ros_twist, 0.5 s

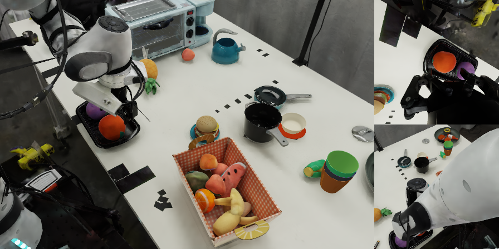R 400 126 83, -4 21 -98, -28 94 21, 87. Camera 56 -538 770, 50 49 -71, 70 -71 0

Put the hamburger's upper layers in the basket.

twist: {linear: {x: 0.160, y: -0.159, z: 0.018}, angular: {x: -0.16, y: -0.05, z: 0.12}}
gripper: {position: 0.087}
